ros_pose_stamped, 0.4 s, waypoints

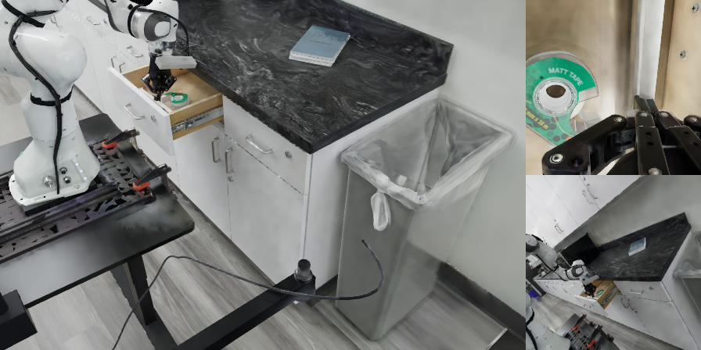R 391 332 -112, -27 -4 -96, -96 -7 27, 3. Camera -127 -1060 762, 43 63 -65, 82 -57 0
pose: {position: {x: 0.3909, y: 0.3320, z: -0.1117}, orientation: {x: 0.725, y: -0.675, z: -0.085, w: 0.108}}
gripper: {position: 0.0033}

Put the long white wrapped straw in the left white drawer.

pose: {position: {x: 0.3925, y: 0.3367, z: -0.1150}, orientation: {x: 0.725, y: -0.675, z: -0.094, w: 0.104}}
gripper: {position: 0.0003}
